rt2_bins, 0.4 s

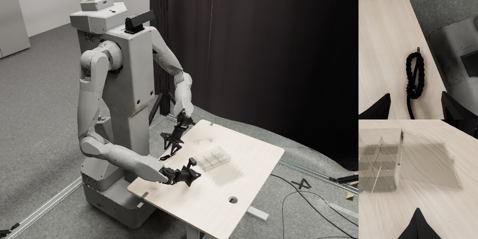R 576 -122 50, 41 82 -40, 89 -45 0, 0. L 320 -37 45, -19 -49 -85, -93 37 0, 58. Camera 1215 -1293 1323, -45 69 -56, 84 55 0

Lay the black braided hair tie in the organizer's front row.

0 127 127 126 127 129 128 255 128 127 127 128 128 128 90
